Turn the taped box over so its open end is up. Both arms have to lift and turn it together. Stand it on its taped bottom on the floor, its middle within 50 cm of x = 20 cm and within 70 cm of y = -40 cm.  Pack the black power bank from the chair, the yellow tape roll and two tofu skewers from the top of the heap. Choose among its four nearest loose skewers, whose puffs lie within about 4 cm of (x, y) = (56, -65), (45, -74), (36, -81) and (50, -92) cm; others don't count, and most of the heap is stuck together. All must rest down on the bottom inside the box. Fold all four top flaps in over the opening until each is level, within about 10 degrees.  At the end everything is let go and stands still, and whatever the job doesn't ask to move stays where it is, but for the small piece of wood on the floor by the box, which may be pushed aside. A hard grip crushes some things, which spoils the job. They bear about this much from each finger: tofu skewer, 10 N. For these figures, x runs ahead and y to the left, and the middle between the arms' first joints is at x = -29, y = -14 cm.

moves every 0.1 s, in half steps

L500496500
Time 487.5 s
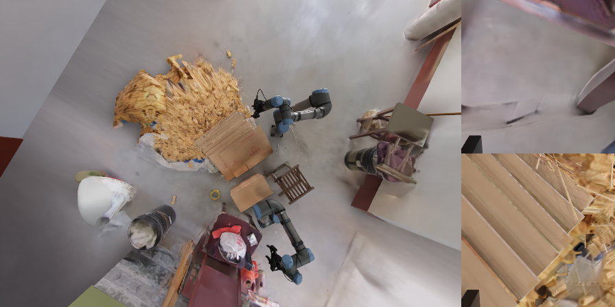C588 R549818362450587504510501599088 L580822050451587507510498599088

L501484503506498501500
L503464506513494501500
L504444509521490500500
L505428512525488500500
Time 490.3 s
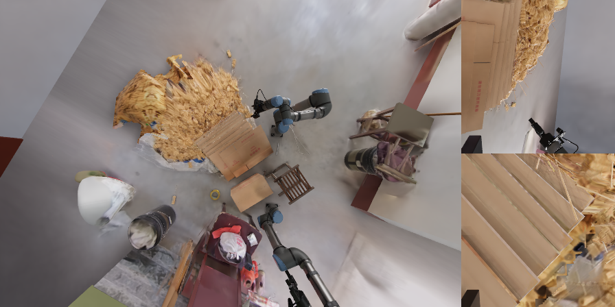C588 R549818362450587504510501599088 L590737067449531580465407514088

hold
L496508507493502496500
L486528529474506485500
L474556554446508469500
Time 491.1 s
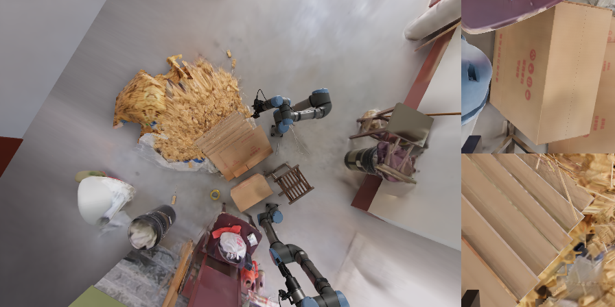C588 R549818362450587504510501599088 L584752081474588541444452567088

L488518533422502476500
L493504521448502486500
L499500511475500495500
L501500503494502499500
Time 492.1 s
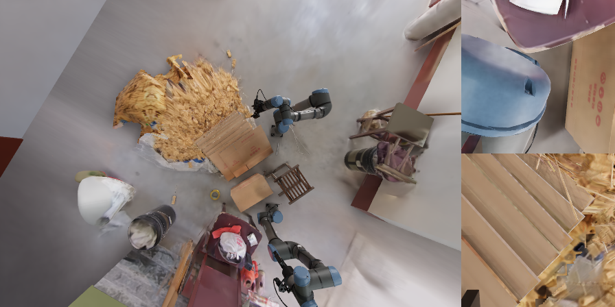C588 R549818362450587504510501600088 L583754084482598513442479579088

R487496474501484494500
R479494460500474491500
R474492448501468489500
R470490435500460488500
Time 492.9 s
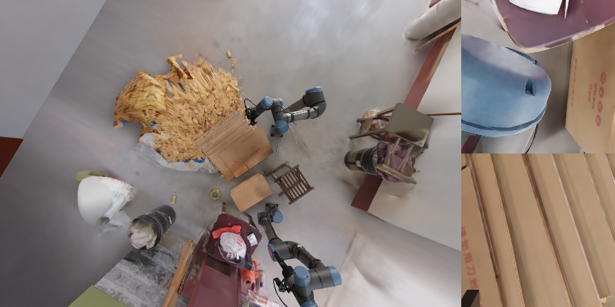C588 R538814338467593482461504592088 L583754084482598513442479579088

R457484386493434489500
R457484378488432489500
R454484375485430489500
R454484370482428492500
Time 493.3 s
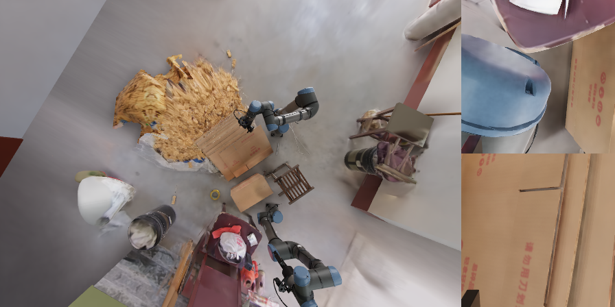C588 R530812316485592464426514566088 L583754084482598513442479579088

R456484367480428495500
R459484366476430498500
R459486366473432499500
R458486368469436501500
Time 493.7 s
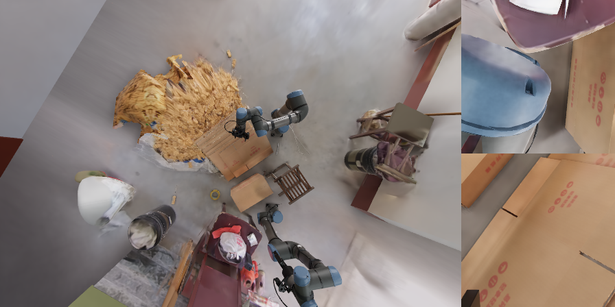C588 R523809292506585448406522525088 L583754084482598513442479579088

R460488369467438502500
R462488373466444503500
R462490377465448505500
R464492385464452507500
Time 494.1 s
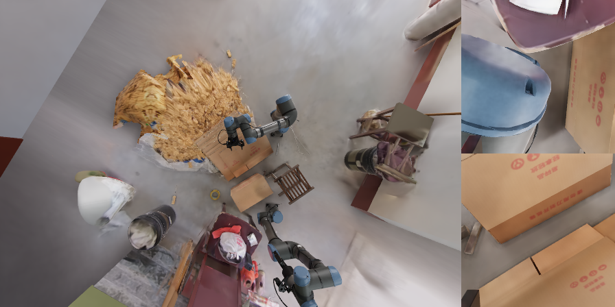C588 R516806269525573436403521486088 L583754084482598513442479579088

R466494391464456507500
R468496399465462505500
R470496407467468506500
R473498418469474505500
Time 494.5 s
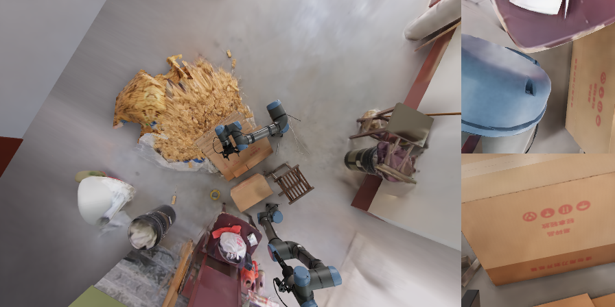C588 R510805251538559429409511460088 L583754084482598513442479579088

R476500429471478506500
R479502440476482505500
R483502453481486505500
R488502465486490504500
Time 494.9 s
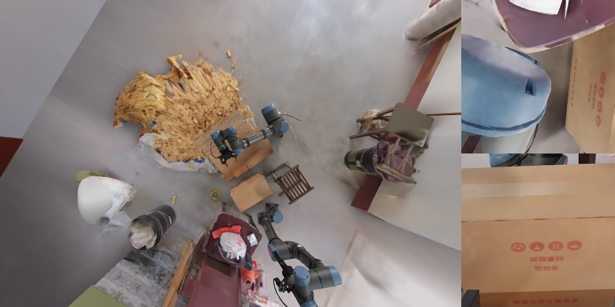C588 R506805241544550425414501450088 L583754084482598513442479579088

R491502479490494501500
R495502488
R499500495
R501502498
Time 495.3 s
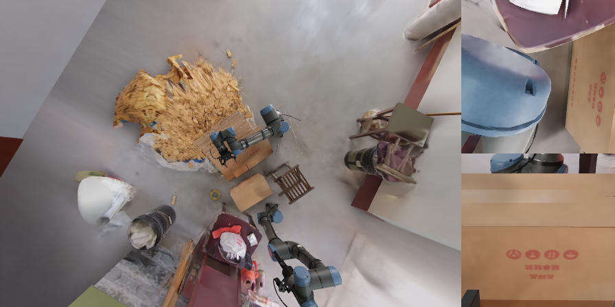C588 R506806239545548425415499448088 L583754084482598513442479579088

hold
hold
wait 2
L500500504500498500500
L499506518501494498500
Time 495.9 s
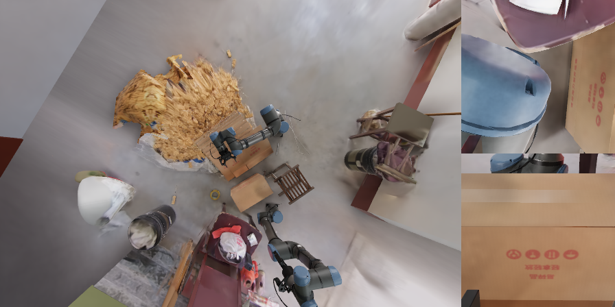C588 R506806239545548425415499448088 L583754085482598513442479578088

L502516538503488495500
L502528557506482494500
L501540572508476493500
L497552586509472492500
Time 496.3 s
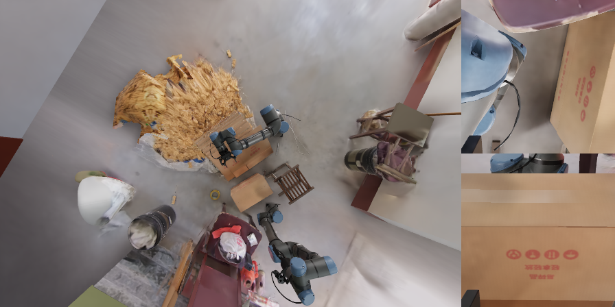C588 R506806239545548425415499448088 L583759096484598514432479570088

L494568596510468490500
L490584602511464488500
L484602604511460488500
L480616604512458486500
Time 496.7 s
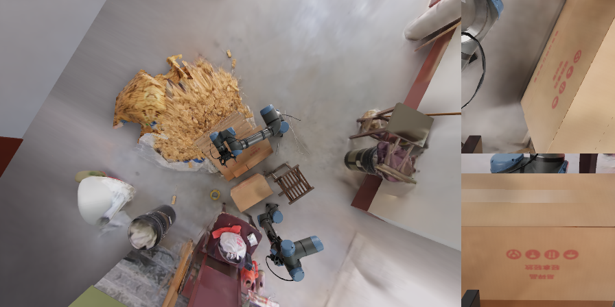C588 R506806239545548425415499448088 L581775115488598518416480551088

L478632598514458487500
L473646588515456486500
L473658576515456486500
L473666563513456485500
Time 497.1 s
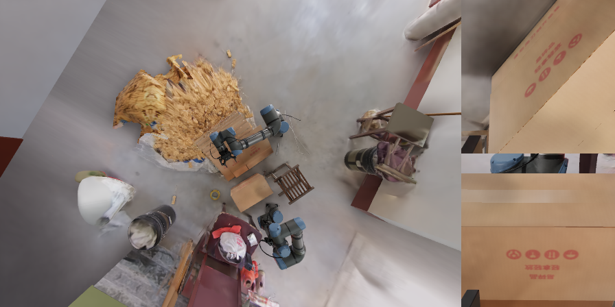C588 R506806239545548425415499448088 L576802131491597524404485525088

L477670549512456486500
L478672534512458486500
L483668522512460486500
L488660509512462486500
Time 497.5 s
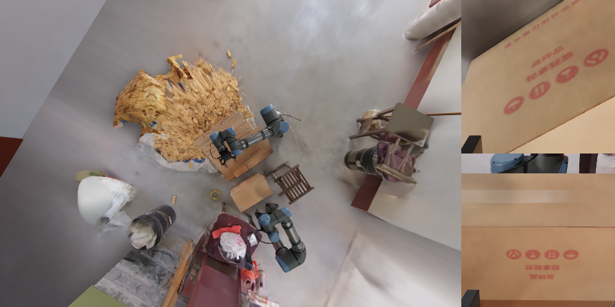C588 R506806239545548425415499448088 L572833137493595529400493498088

L493648501511466488500
L498634492510470490500
L501616489509474492500
L502592488508478493500
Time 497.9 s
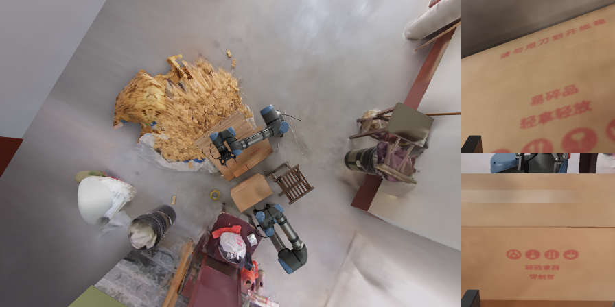C588 R506806239545548425415499448088 L572857136493594534402500479088

L504568489506484494500
L502540492504490498500
L502518497
L499504497
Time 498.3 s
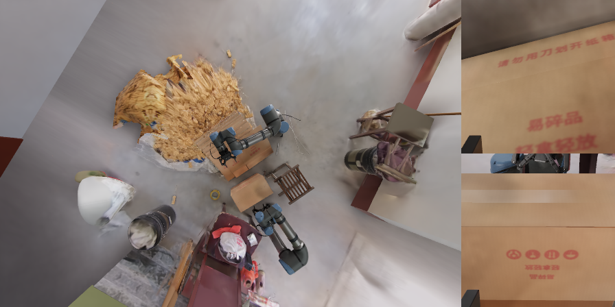C588 R506806239545548425415499448088 L572864135492593535404502473088

hold
hold
hold
L499514506503500499500
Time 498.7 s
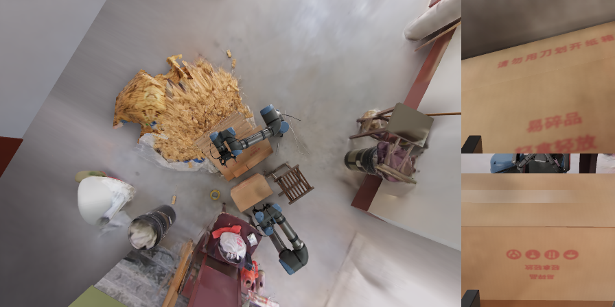C588 R506806239545548425415499448088 L572864135492593536404502473088

L494550522508494498500
L492590539514490496500
L491614543519486495500
L497608537519488495500
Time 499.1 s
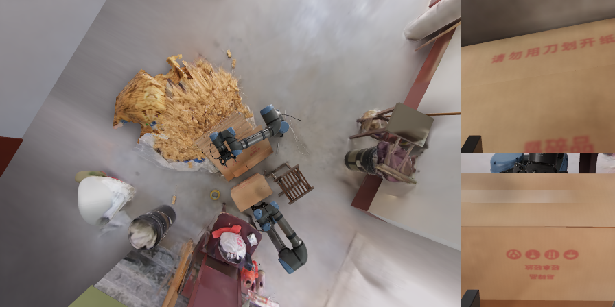C588 R506806239545548425415499448088 L571880141492590544406507468088

L499576522514490496500
L501536510505496499500
L501510503
hold
